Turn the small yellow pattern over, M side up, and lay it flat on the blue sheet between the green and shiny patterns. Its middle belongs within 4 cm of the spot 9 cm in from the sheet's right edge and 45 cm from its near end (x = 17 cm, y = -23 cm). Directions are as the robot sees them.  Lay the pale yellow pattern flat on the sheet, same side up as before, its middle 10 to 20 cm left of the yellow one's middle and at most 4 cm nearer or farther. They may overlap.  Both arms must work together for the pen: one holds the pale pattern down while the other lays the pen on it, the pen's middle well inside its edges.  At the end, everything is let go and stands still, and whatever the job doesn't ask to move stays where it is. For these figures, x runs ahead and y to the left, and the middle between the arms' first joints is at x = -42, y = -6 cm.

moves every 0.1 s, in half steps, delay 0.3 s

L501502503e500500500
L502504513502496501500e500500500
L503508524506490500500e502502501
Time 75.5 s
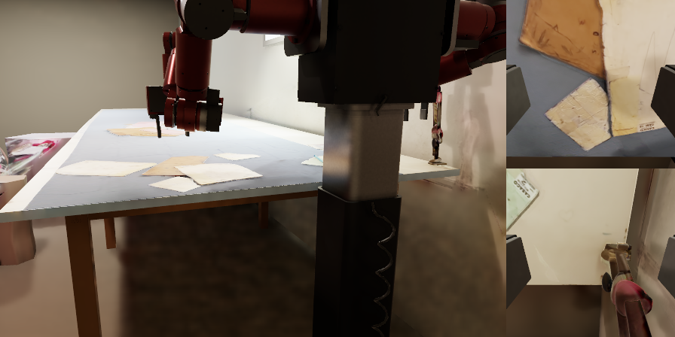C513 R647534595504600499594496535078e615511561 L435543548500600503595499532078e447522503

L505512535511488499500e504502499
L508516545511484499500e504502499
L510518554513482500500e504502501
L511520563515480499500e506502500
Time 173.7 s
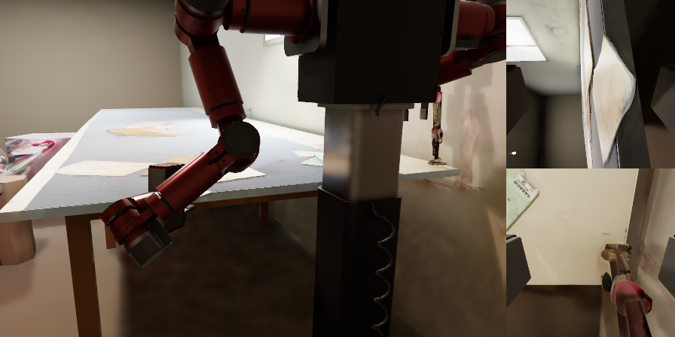C513 R647534595504600499594496535078e615511561 L459569483533511594496599490078e491533439

L501500504
L503500505
L503502505
L501502504
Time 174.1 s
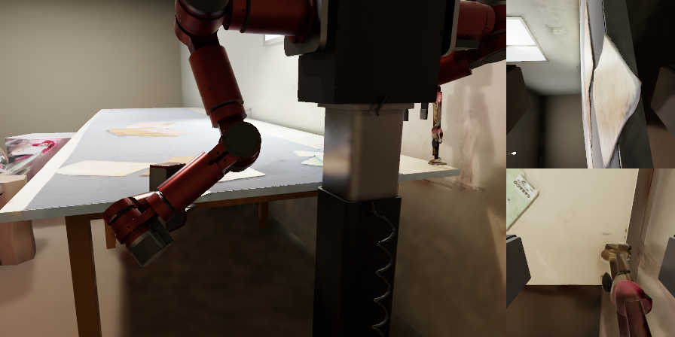C513 R647534595504600499594496535078e615511561 L459569484533511594496599490078e491533440

L501500504
L503500505
L503500505
hold
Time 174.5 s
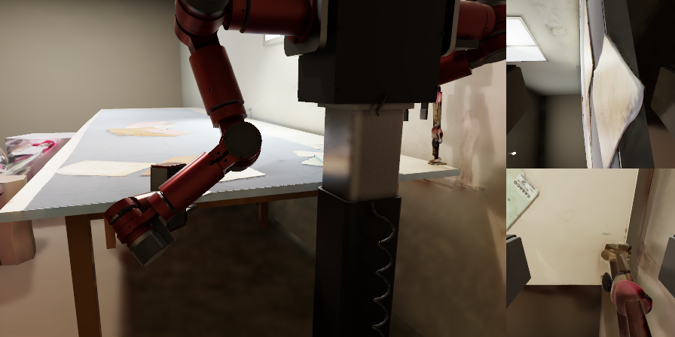C513 R647534595504600499594496535078e615511561 L459569485533511594496599490078e491533440

hold
hold
hold
hold
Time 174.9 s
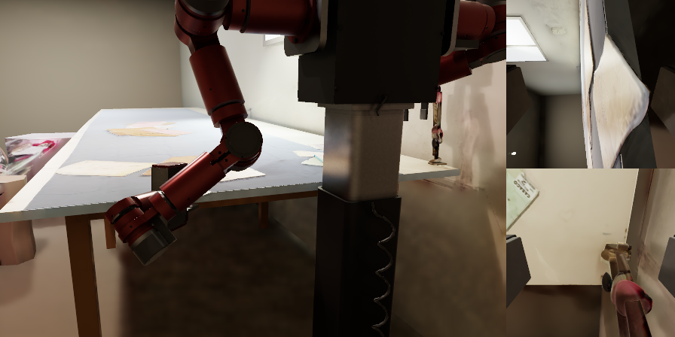C513 R647534595504600499594496535078e615511561 L459569486533511594496599490078e492533441

L500500500500500500460
L500500500502500501460
L500500500500500500460
L500500500500500500460
L500500500502500501472
L500500500500500500492
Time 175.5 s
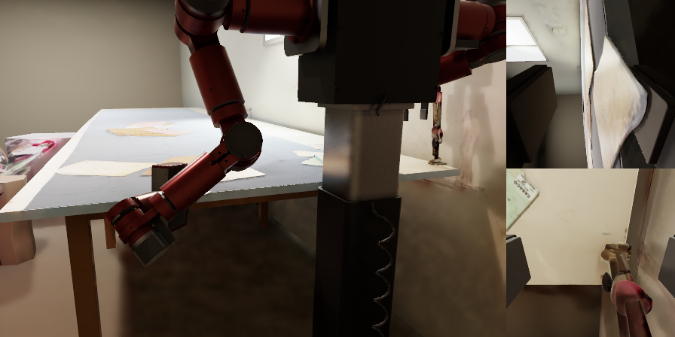C513 R647534595504600499594496535078e615511561 L459569486533511594497599490028e492533441

hold
hold
hold
L500488500
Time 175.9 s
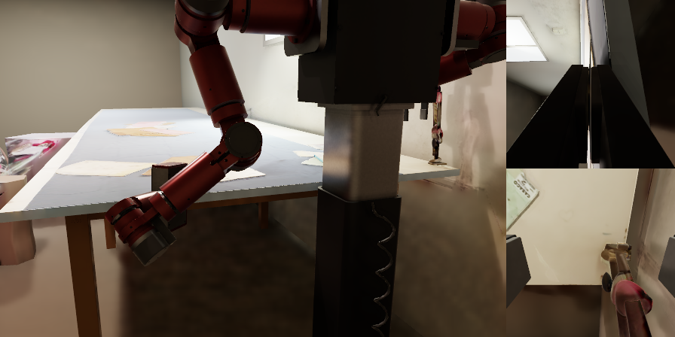C513 R647534595504600499594496535078e615511561 L459569486533510594496599490001e492533441

L500476500
L500474500
L500478500
L500478500
L500476500
